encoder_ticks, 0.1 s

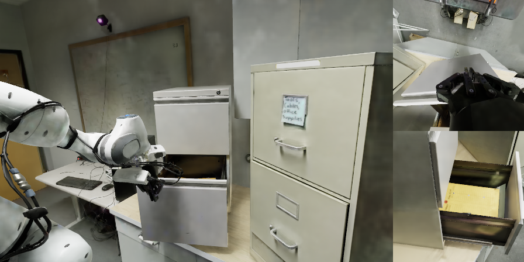R joints 3 -37 3 -159 -1 135 -4, 390 34 293, 23 0 -97, -17 99 -4, 8. Camera -171 -562 739, 81 55 -23, 55 -83 -5
2085,1633,2077,241,2034,3586,2006,8

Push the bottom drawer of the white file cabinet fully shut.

2132,1638,1936,168,2069,3785,1812,0
